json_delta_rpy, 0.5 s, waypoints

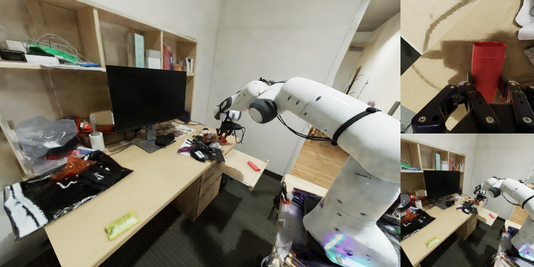R 615 -510 37, 11 -12 -99, 69 72 -1, 40. Camera 233 505 549, 46 -78 -42, -83 -55 11

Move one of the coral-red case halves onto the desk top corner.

{"arm": {"position": {"x": 1.1, "y": -1.7, "z": -18.0}, "rotation": {"roll": 0.3, "pitch": -0.4, "yaw": 0.1}, "grip": 0.01}}
